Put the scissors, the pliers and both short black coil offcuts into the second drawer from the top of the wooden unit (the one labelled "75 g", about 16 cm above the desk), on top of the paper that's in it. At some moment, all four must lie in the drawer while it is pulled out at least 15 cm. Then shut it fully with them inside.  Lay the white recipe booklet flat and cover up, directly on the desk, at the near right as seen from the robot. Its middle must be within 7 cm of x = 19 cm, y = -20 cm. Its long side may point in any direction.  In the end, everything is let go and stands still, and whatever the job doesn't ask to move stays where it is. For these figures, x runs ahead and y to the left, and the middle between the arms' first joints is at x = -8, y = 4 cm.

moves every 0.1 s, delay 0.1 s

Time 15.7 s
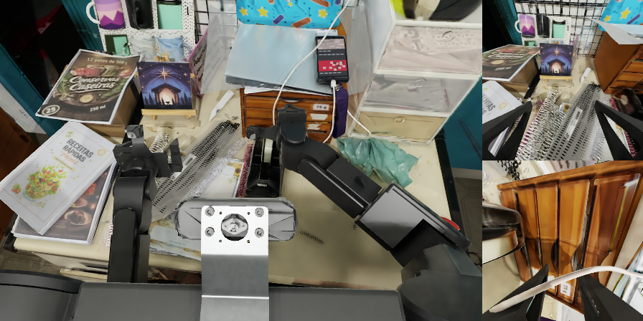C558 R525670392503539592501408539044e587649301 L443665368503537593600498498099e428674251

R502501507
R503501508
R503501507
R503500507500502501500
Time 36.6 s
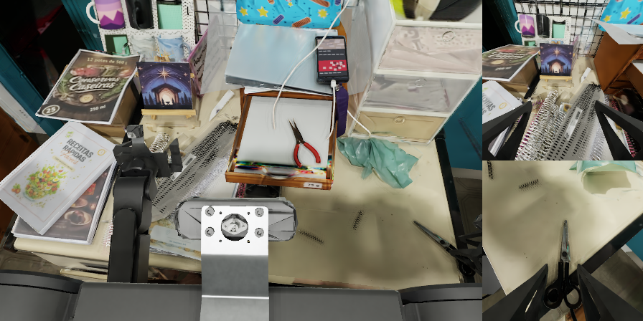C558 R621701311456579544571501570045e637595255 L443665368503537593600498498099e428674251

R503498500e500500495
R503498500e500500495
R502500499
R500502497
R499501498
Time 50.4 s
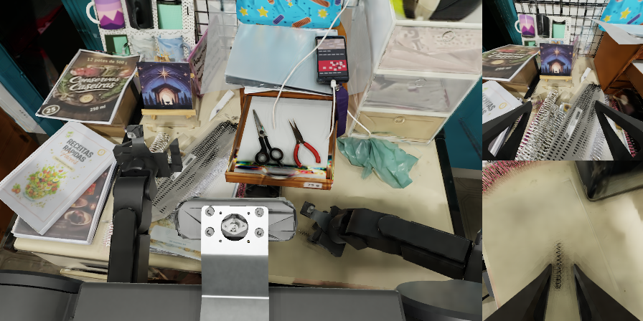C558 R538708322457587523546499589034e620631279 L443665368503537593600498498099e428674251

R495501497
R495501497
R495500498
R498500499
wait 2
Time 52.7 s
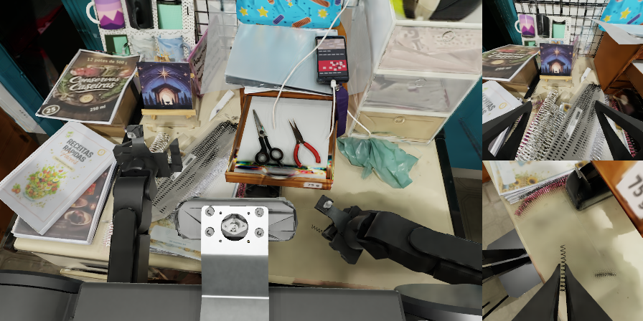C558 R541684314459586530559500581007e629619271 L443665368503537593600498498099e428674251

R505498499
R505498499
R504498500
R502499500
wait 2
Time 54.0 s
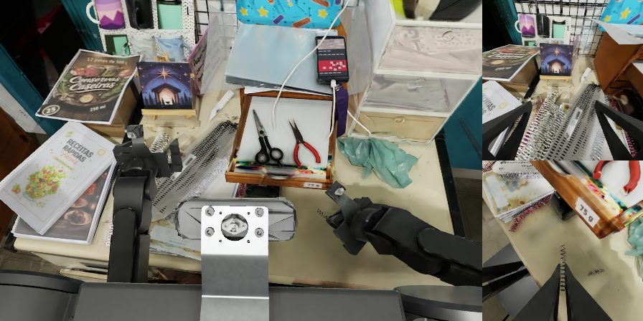C558 R543675321459579546573498569007e630618268 L443665368503537593600498498099e428674251

R494452534513519513500
R489463544507517509500
R484475551500514506500e472541529
R484483563496511502500e466536543
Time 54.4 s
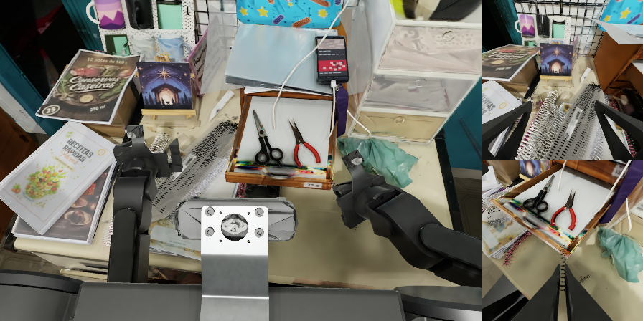C558 R544661334466569564588499547007e627622270 L443665368503537593600498498099e428674251

R494495568492512497500
R496501569490511495500
R494503568490511495500
R494507562489510495500
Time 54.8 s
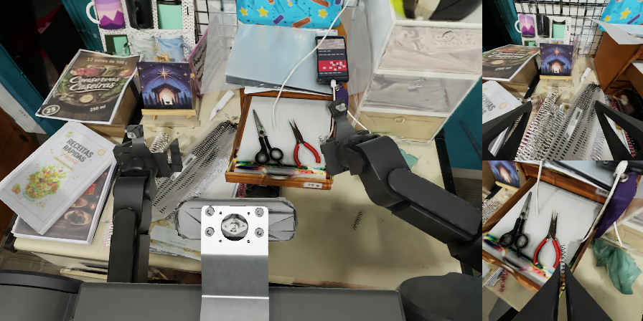C558 R542658357478578558594501533007e616630288 L443665368503537593600498498099e428674251

R494508560489509495500
R496513545492507496500
R496518532496504498500
R496523516
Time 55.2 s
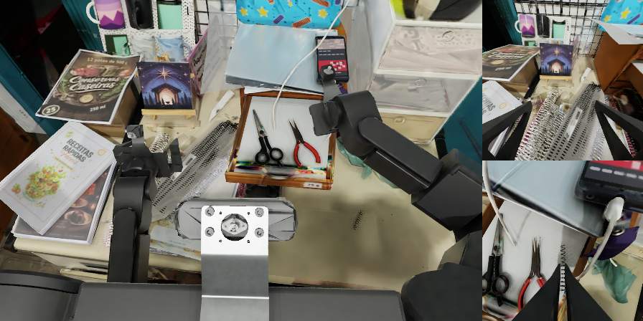C558 R542660376488586550597500523007e606629304 L443665368503537593600498498099e428674251

R496523511
R494515505
R493510501
R492504500
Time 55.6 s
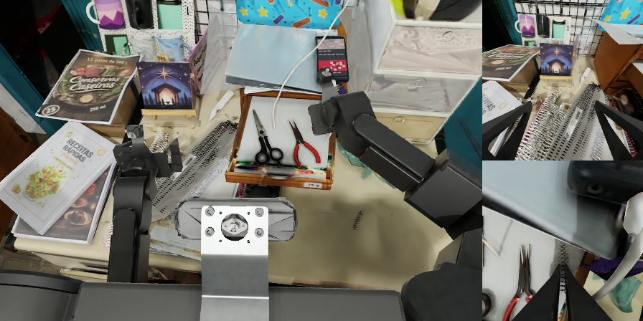C558 R544666379490586549598500521007e604630305 L443665368503537593600498498099e428674251

R492504500
R492504500
R492504500
R494502501
R498501501
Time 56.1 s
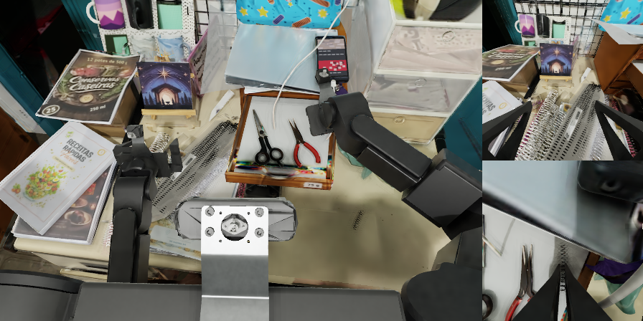C558 R542667379489587549598500522007e604630305 L443665368503537593600498498099e428674251

R500501501
hold
hold
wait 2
R499499500500500500524
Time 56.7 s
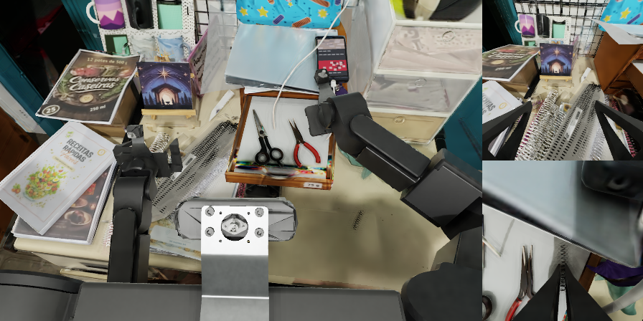C558 R542667380489587548598500522007e603630305 L443665368503537593600498498099e428674251

R499499500500500500524
R500488500501500500516
R501478499
R512473486509498503500
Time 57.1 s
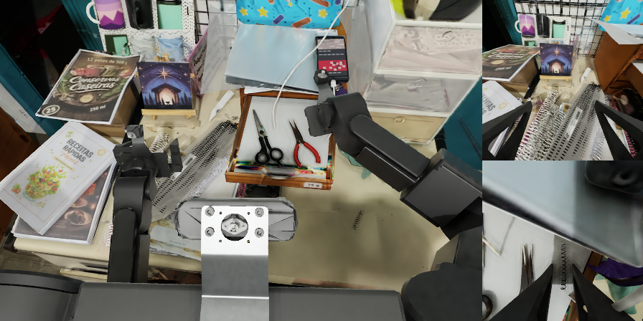C558 R542667379489588547598500522029e605630304 L443665368503537593600498498099e428674251

R524471473518495505500e541493459
R543485452520496505500e557495430
R549496443520496505500
R541506440513501505500
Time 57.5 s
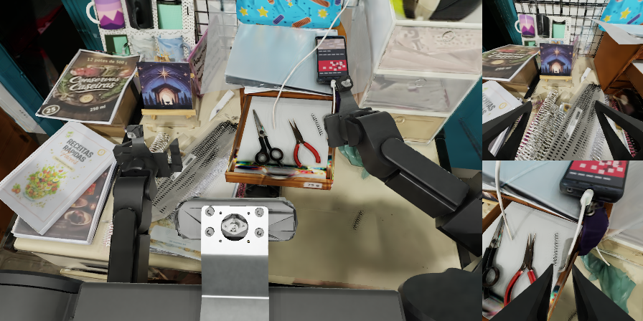C558 R550659369481572567596501527029e616629289 L443665368503537593600498498099e428674251

R541514442506508503500
R534525450499514501500
R533534452491519500500
R529536457490521500500
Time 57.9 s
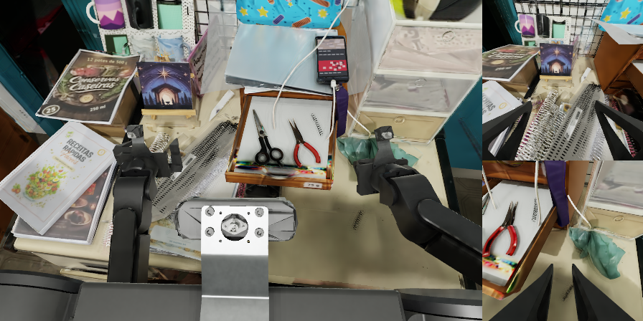C558 R565669347489568572599504511029e626628265 L443665368503537593600498498099e428674251

R528536458490521500500e494518470
R519539464489522501500e486528477
R510543469489524502500
R493540485490521501500
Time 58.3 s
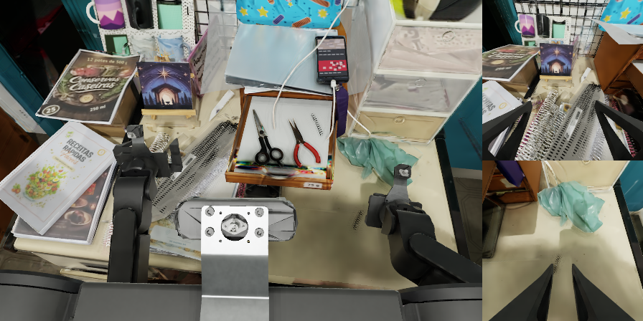C558 R575685331511579561597504478029e622635257 L443665368503537593600498498099e428674251

R484541493489519500500
R478531503493514501500
R483520509496511500500e469527516
R496510504498506498500e484514505
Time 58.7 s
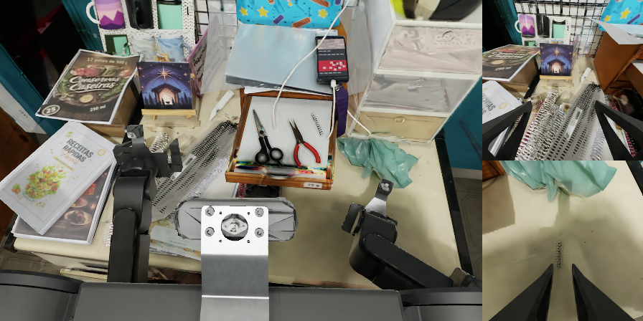C558 R569699328522586545589501454029e610649262 L443665368503537593600498498099e428674251

R500505503
R504499502
R505498502
R505498502
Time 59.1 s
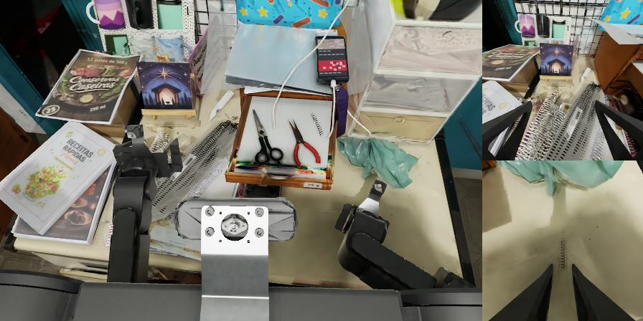C558 R567702328524587543587500451029e606653263 L443665368503537593600498498099e428674251

R505498502
R504498502
R503498502
R503498502
R503499501
R503499501
R502500500
hold
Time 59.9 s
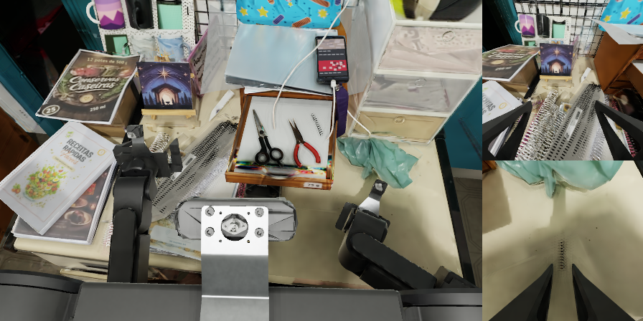C558 R567701328524587543587500451029e606653263 L443665368503537593600498498099e428674251

hold
hold
R503504506
R504508510
R505508508
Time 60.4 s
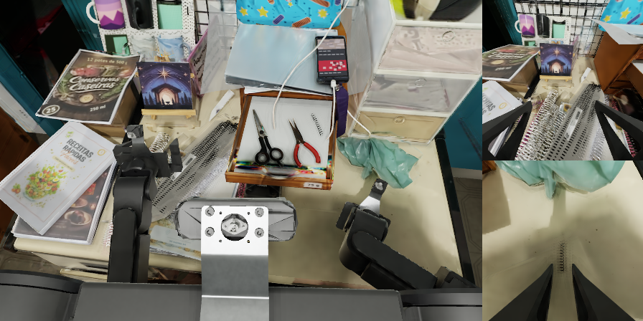C558 R569702330525586544587499451029e606653263 L443665368503537593600498498099e428674251

R500509504e492509490
R497510503e490511488
R495513499
R493514495498500503500
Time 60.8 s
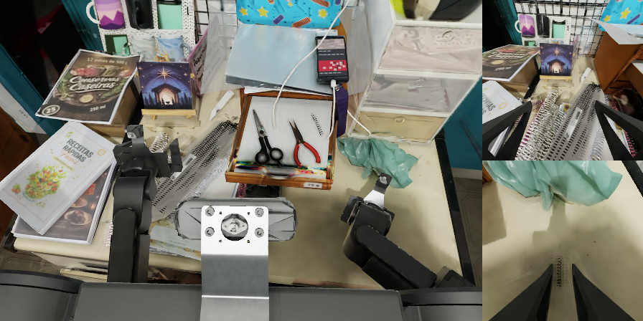C558 R572703334527585545587499451029e605654262 L443665368503537593600498498099e428674251

R494511496498500503500
R494511496
R492513495
R491511494e488511489
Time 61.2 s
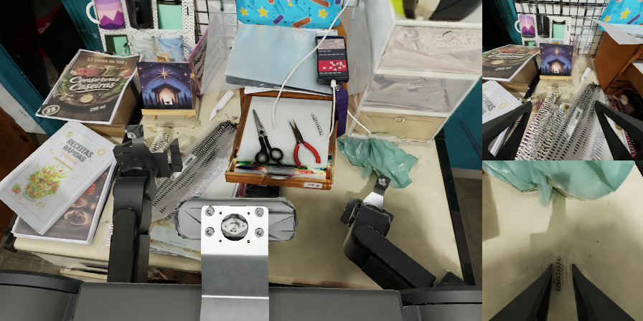C558 R572706334526586545587499451029e604655260 L443665368503537593600498498099e428674251

R492508494e490509491
R493505495
R493504496
R493504496
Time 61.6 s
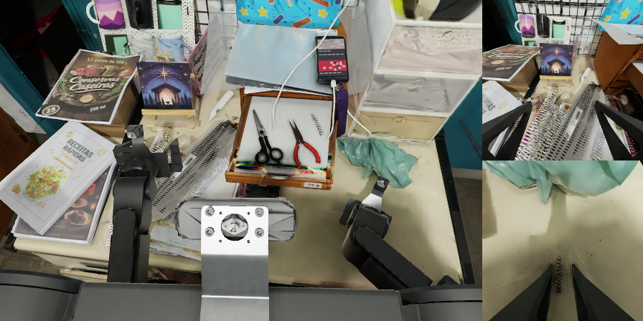C558 R572707334526586544587499451029e602657258 L443665368503537593600498498099e428674251

R493504496
R493504496
R496503497
R498501499
hold
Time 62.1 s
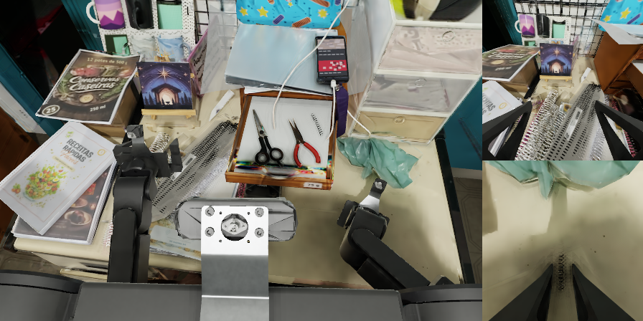C558 R570708333525586544587500451029e601657258 L443665368503537593600498498099e428674251

hold
R499500500500500500477
R499500500500500500477
R500499500500500500489
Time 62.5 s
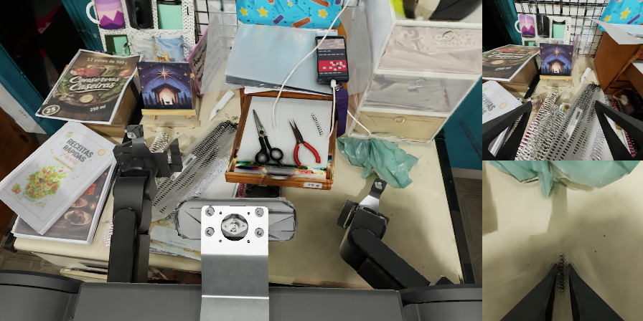C558 R570708333525587544587500451012e601658258 L443665368503537593600498498099e428674251

hold
R501490500
R501481500
R508466502502495499506
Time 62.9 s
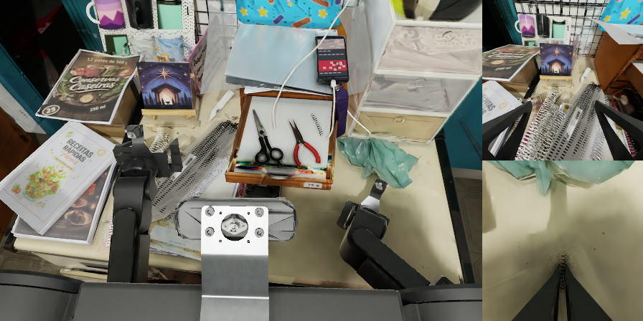C558 R570708331524588541586500450007e602657258 L443665368503537593600498498099e428674251

R519452506504491498500e531474501
R528446506504491497500e536468496
R526450503504492499500
R519461501503493499500
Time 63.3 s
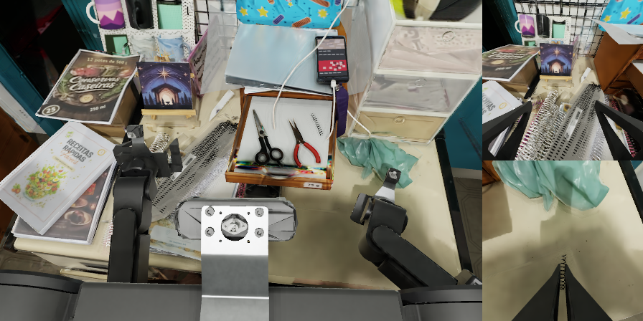C558 R575694332520588544591500459007e611649258 L443665368503537593600498498099e428674251

R517469499502495499500
R508482500501497500500
R505490500
R503496500
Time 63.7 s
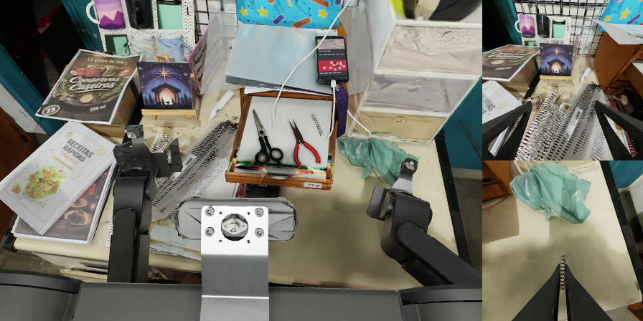C558 R579685332518587546593500464007e617642256 L443665368503537593600498498099e428674251

R503496499
R503496500
R503497500
R502498500
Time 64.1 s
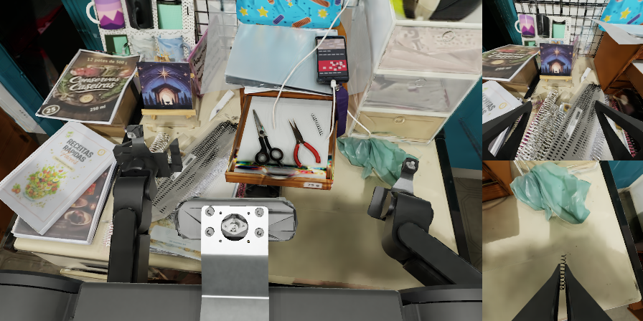C558 R580684331518587546593500464007e618642256 L443665368503537593600498498099e428674251

hold
hold
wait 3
R495492503504494500500
R490484506508488500500
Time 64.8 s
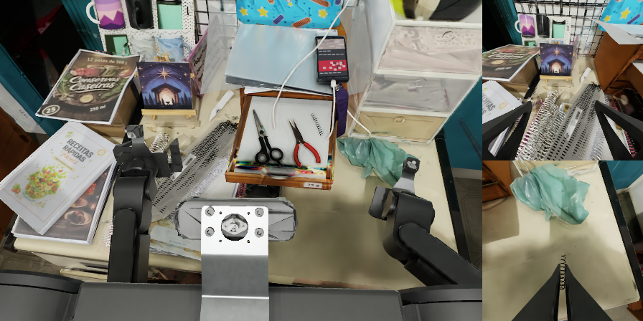C558 R579684332517586547594500466007e619641256 L443665368503537593600498498099e428674251

R486473508512482500500
R482466511514478500500
R481462512515476500500
R480461513516475500500
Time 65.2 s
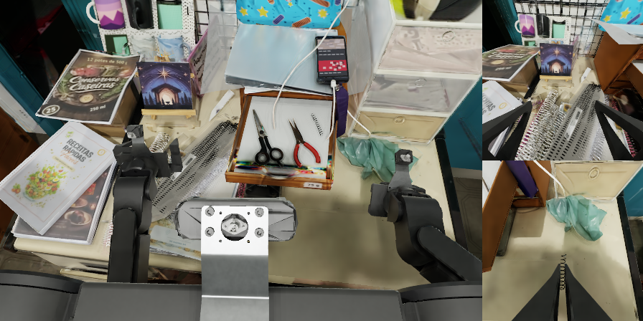C558 R572673336501577564600504494007e623635253 L443665368503537593600498498099e428674251

R475463517514477499500
R469465521512478499500
R457473531505485499500
R455486534497494497500
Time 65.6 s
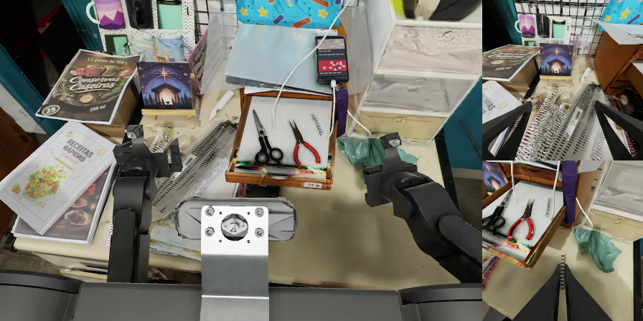C558 R562660343480567572596500527007e625630257 L443665368503537593600498498099e428674251

R441495538494499500500e449549567
R440503536490502499500e441542570
R442505537488503499500
R444503539489503497500
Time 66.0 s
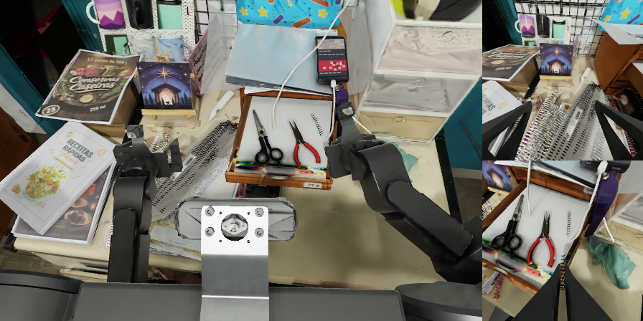C558 R543658355482576562596500528006e610642280 L443665368503537593600498498099e428674251

R447503538490503496500
R446506535489502496500e447489563
R460512527493502497500e463486545
R474517520496501497500
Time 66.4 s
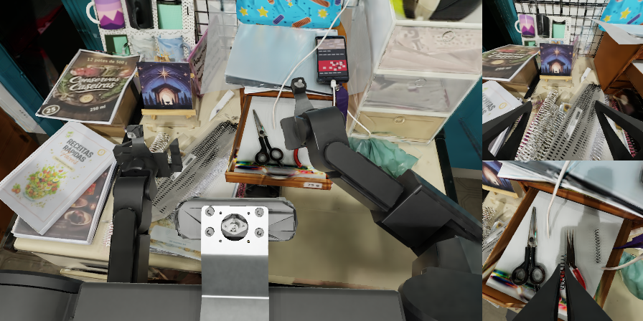C558 R524659368487585551597501524006e592643304 L443665368503537593600498498099e428674251

R486524509497501498500
R487524505
R489515501e494497506
R492510499e497495507
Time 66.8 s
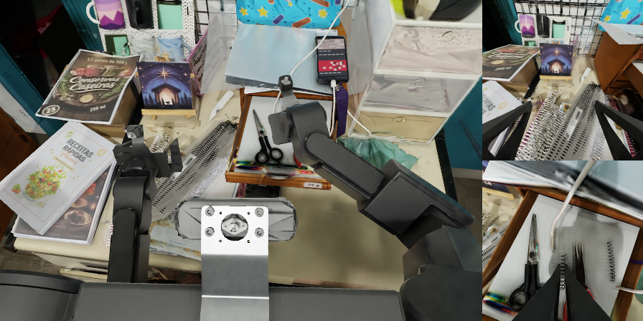C558 R520665372489586550598500522006e587642309 L443665368503537593600498498099e428674251

R496501502
R499498504
R499499504
R498499504
R498499503
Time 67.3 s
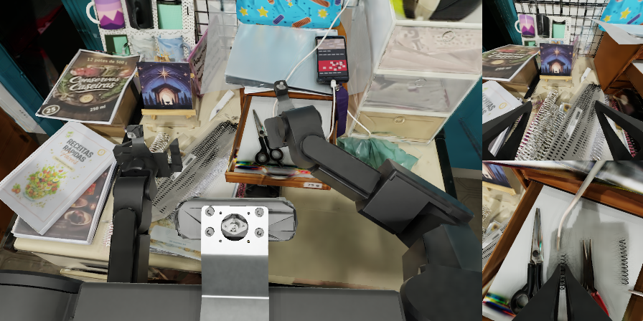C558 R519667372488587548597500523006e587641310 L443665368503537593600498498099e428674251

hold
hold
hold
R499499500500500500516 L490501494500502505460
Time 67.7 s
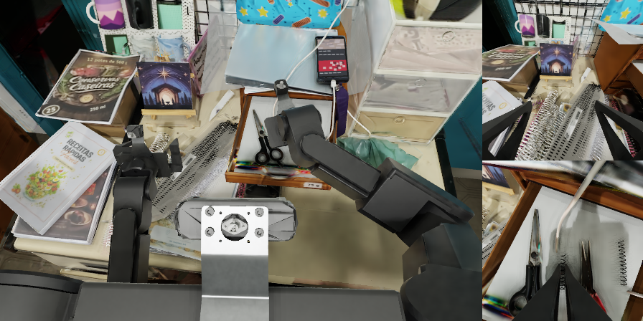C558 R519667372489587548597500523006e587641310 L443665368503537593600498498099e427674251

R499499500500500500516 L480501487500504509460
R499488499501500500511 L460503475500506517464
R499478498e506478515 L448504467500507521484
R497475481509501502500e511483508 L440504462500508525500
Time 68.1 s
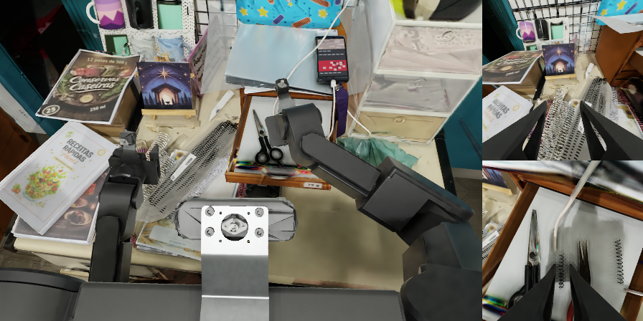C558 R519666372490587548598500521021e587640311 L434665363505536593599513490051e416670245

R500476462516502502500 L439502461501510527500
R501494439517502503500 L438503460500510528500
R497504431517501503500 L436505460499509528500
R495505429515500504500e498534468 L438508462499509526500
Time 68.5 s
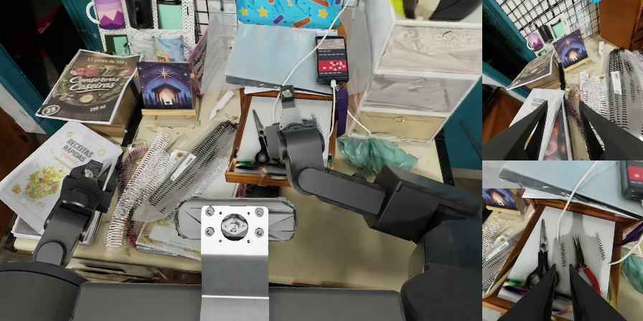C558 R519656361494570571599496512021e589640309 L411665349506533594585548478049e392653229

R498503432516502504500 L436513463498508525500
R500512439516504504500 L436517465497507523500
R497523443515503505500e493551423 L437519467497506522500
R497533468512503504500e496533445 L438522470498505521500
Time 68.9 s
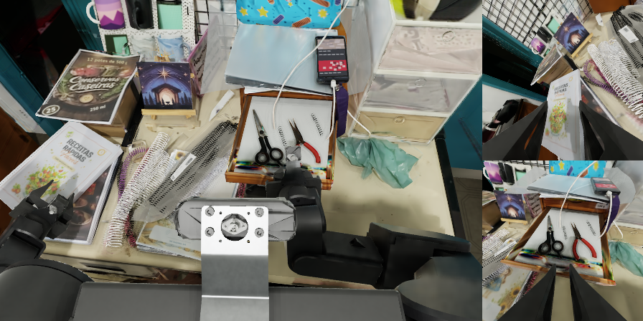C558 R519655339497544590600497505021e586654295 L389667337509532594560574469049e379633217

R501546488505504503500 L438524471498505520500
R503536509507503498500 L438526472498505518500
R502529510506501497500e499498506 L438526473498504518500
R501518504502500498500e502505487 L437526473497503518500
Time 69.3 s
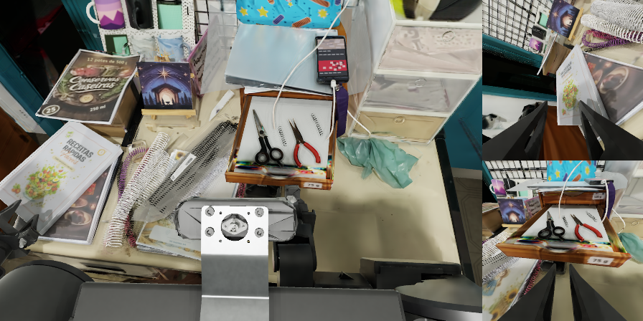C558 R518668335499531595600501501021e584660286 L368674328511531594534588467049e374625215

R505510497 L438526472497503518500
R504504497 L439526472498504518500
R503502499e504507480 L441526474498503516500
R503501499e504509474 L452521482498501512500
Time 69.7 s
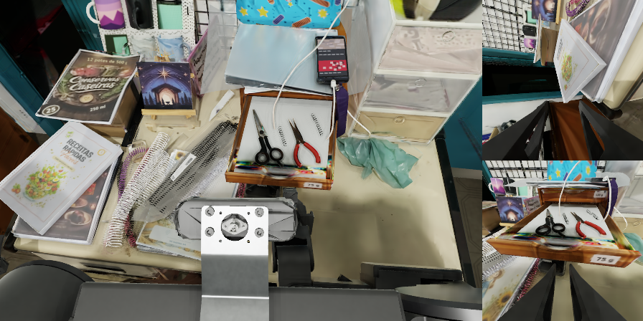C558 R518671336499530595600499502021e584661283 L347682319512533594508594466049e372623217

R507504496498503501500 L462514488499501510500
L479507494499501506500
R499497502e501503491 L488504498
R499498501e501503491 L497500501
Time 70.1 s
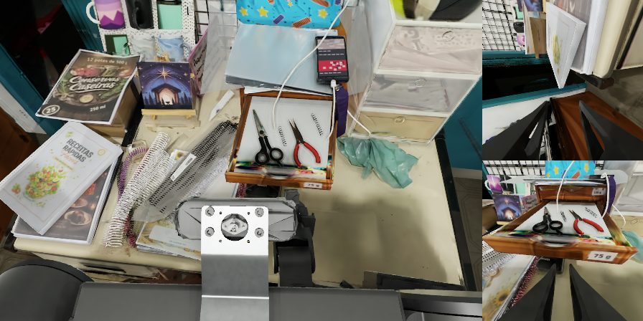C558 R519672335500531595600499500021e585663278 L335687314509534593497594466049e371625222

R501500500 L498499502
R498502497 L498499502
R498501499 L499499502
L499499502
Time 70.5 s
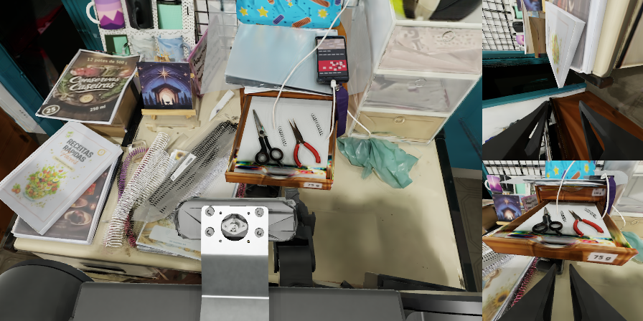C558 R519672335501531595600499500021e585664277 L335687314509535593497594465049e371625222

L500499502
L500499502
hold
hold
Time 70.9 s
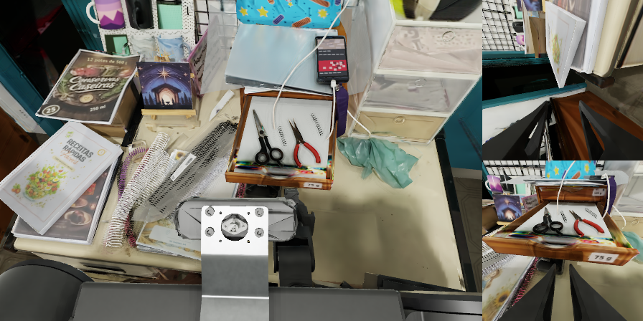C558 R519672335501531595600499500021e585664276 L335687315510535593496594465049e371625223

hold
R501500505500500500479 L499505509502499499496
R502500511500499500479 L498509517503499498500
R504499517500500500492e503501494 L497513523504499497500
R507496522e504501493 L496516520503498497500
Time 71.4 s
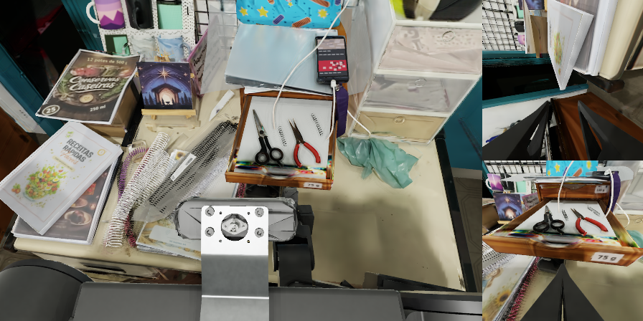C558 R518673337498532595600500502000e585664276 L335688320511532594497595468046e371628227

R512500529 L495519518503497497500
R508502534 L498520517503498496500
R508499529 L500518508501498497500
R509496532502501498500e502495510 L499517508501498497500
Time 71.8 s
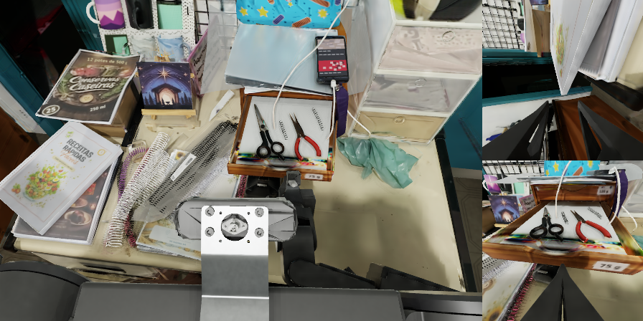C558 R520672346499532595600501501000e586663276 L333691329511527596500596473046e372635238

R508500534e502495510 L499517511502498497500
R511500531 L500515512502497497500
R511498534502503498500 L502514510502498497500
R508499537 L502514508501499497500
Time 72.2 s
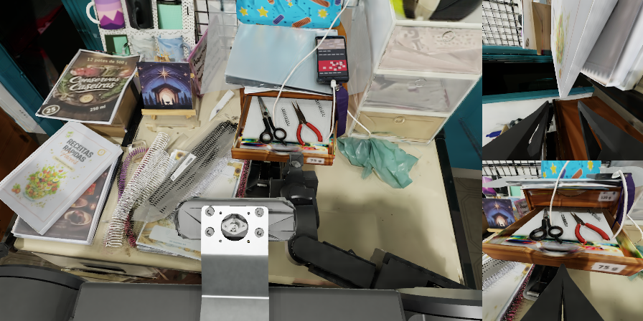C558 R523672356498532595600501502000e586661280 L332694335510524597502597476046e373639245

R508499533 L502513509501498497500
R509498534 L504510508
R508500536 L504510506
R509499532 L505508506500500498500
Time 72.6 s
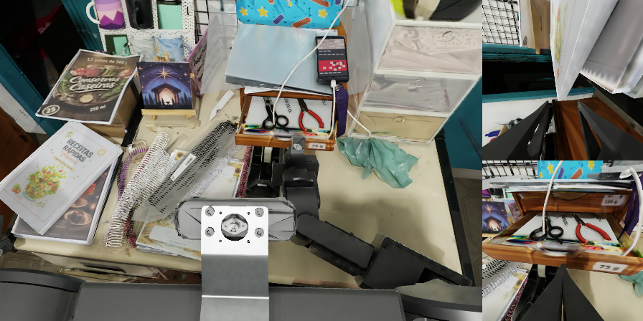C558 R524672367498532595600501501000e586660285 L332696338510522597503597477046e374640251

R510498534 L505507508501500497500
R509500536 L505508508
R509499533 L506509506
R510498531 L506508505
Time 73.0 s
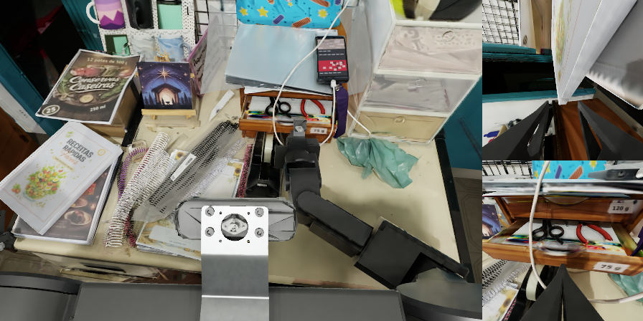C558 R527672379499531595600501501000e585657290 L332696342510521597504597478046e374641255

R508499528 L505508505500499498500
R509499528e495496510 L506507506
R508498523e496498507 L507508504
R507499519 L507509504
